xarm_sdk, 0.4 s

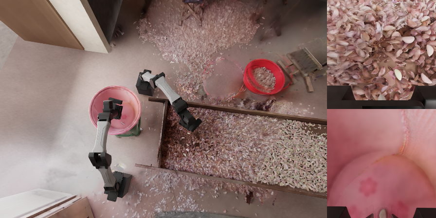R -100 60 300, 4 48 -88, 100 -6 1, 31. L 413 88 343, 48 -29 -83, -53 -85 0, 31. Camera 299 -158 1476, -6 28 -96, 98 22 0
right.set_servo_cartesian([-100.3, 60.1, 299.8, 179.4, -28.5, 86.9])
right.set_gripper_position(355)
left.set_servo_cartesian([413.0, 88.1, 342.9, -179.8, -34.1, -31.8])
left.set_gripper_position(360)

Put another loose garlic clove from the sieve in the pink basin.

right.set_gripper_position(358)
left.set_servo_cartesian([414.6, 88.3, 340.9, -180.1, -34.7, -31.7])
left.set_gripper_position(309)
